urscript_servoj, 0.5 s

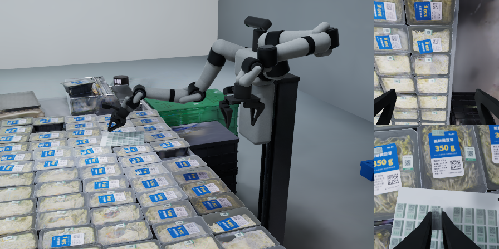R joints -16 18 11 -84 16 59 -2, 590 -390 119, 62 -15 -77, -19 -98 4, 12. L joints -73 108 -62 -110 8 -8 -81, 297 450 397, 3 0 -100, -100 1 -3, 89. Camera 920 1635 878, -32 -88 -34, -94 34 0
servoj([-0.2765, 0.3198, 0.1978, -1.4664, 0.2761, 1.0246, -0.0374]) # right
rq_move(221) # right
servoj([-1.2821, 1.8888, -1.0809, -1.9253, 0.1390, -0.1356, -1.4142]) # left
rq_move(3) # left

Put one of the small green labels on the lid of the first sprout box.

servoj([-0.2700, 0.3363, 0.1953, -1.4964, 0.2777, 1.0398, -0.0557]) # right
rq_move(226) # right
